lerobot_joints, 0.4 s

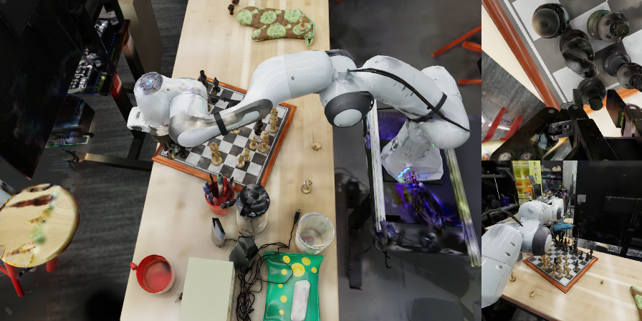R joints 5 56 5 -47 -4 106 -35, 790 107 49, 3 1 -100, -69 72 -1, 31. Camera 512 661 1101, 4 -45 -89, -100 -7 -1
{"j1.pos": 5.4, "j2.pos": 56.3, "j3.pos": 4.6, "j4.pos": -47.3, "j5.pos": -4.4, "j6.pos": 105.9, "j7.pos": -35.0, "grip.pos": 36}

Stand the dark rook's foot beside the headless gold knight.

{"j1.pos": 5.1, "j2.pos": 54.4, "j3.pos": 4.8, "j4.pos": -50.4, "j5.pos": -4.2, "j6.pos": 107.3, "j7.pos": -35.1, "grip.pos": 0}
